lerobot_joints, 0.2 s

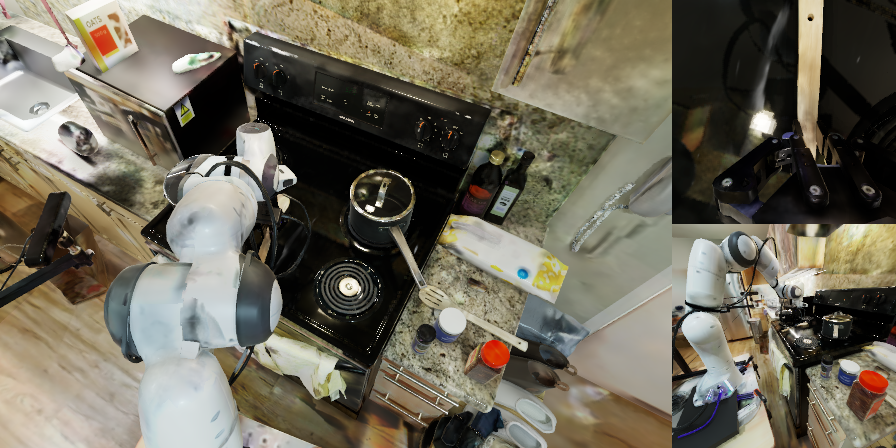R joints 14 24 5 -102 0 116 12, 567 197 77, -19 -3 -98, -15 99 0, 20. Camera 73 -178 990, 53 19 -82, 32 -95 -1
{"j1.pos": 14.0, "j2.pos": 24.4, "j3.pos": 5.1, "j4.pos": -102.0, "j5.pos": 0.1, "j6.pos": 115.7, "j7.pos": 11.7, "grip.pos": 23}

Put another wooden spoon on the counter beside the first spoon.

{"j1.pos": 13.0, "j2.pos": 20.9, "j3.pos": 4.8, "j4.pos": -103.4, "j5.pos": 0.0, "j6.pos": 113.6, "j7.pos": 8.8, "grip.pos": 1}
